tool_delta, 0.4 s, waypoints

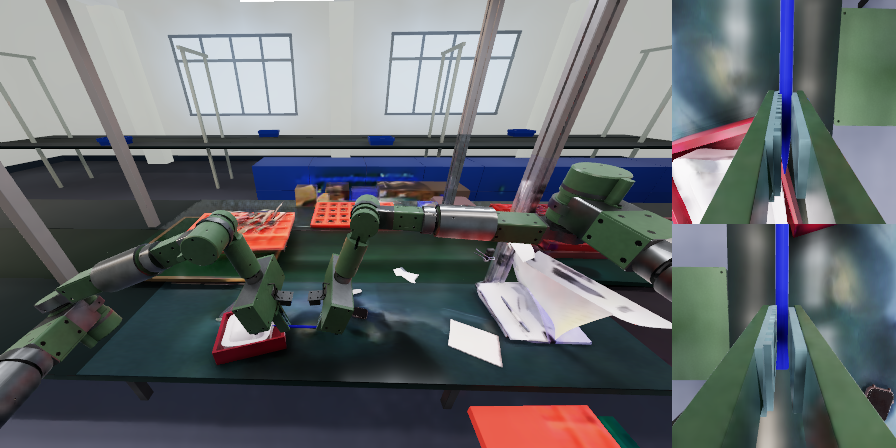R -33 464 361, -29 96 1, 1 -1 100, 7. L -125 467 361, 29 96 0, 0 0 -100, 6. Base. Camera 580, 0 48 88, 100 0 0

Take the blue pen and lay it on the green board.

R499500500500500500527 L500500500500500499494 B500500500
